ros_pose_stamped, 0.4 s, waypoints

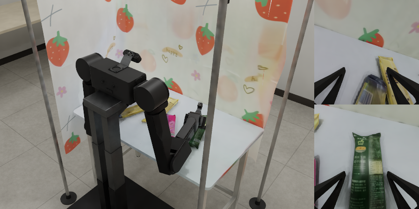R 418 -200 39, 63 22 -74, 34 -94 0, 99. L 444 216 76, 92 -2 -39, 11 -94 31, 99. Camera -909 -1002 1225, 63 53 -56, 64 -76 0
right_pose: {position: {x: 0.4177, y: -0.1999, z: 0.0385}, orientation: {x: -0.920, y: -0.161, z: -0.353, w: 0.060}}
right_gripper: {position: 0.0993}
left_pose: {position: {x: 0.4440, y: 0.2157, z: 0.0759}, orientation: {x: 0.822, y: 0.136, z: 0.544, w: 0.101}}
left_gripper: {position: 0.0993}

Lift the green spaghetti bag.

right_pose: {position: {x: 0.4148, y: -0.2006, z: 0.0090}, orientation: {x: -0.925, y: -0.159, z: -0.341, w: 0.059}}
right_gripper: {position: 0.0828}
left_pose: {position: {x: 0.4449, y: 0.2117, z: 0.0769}, orientation: {x: 0.823, y: 0.124, z: 0.545, w: 0.103}}
